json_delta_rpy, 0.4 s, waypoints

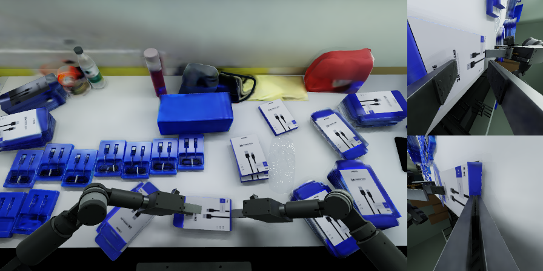R 370 -154 28, 5 76 -65, -5 -65 -76, 0. L 377 -16 55, -6 -84 -53, -4 -53 85, 41. Camera 259 -46 800, 47 0 -89, -1 -100 0

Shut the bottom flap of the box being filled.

{"right": {"position": {"x": -0.5, "y": -0.3, "z": -2.8}, "rotation": {"roll": -0.6, "pitch": 0.0, "yaw": 0.0}}, "left": {"position": {"x": 0.0, "y": 0.0, "z": 0.2}, "rotation": {"roll": 0.1, "pitch": 0.0, "yaw": 0.0}}}
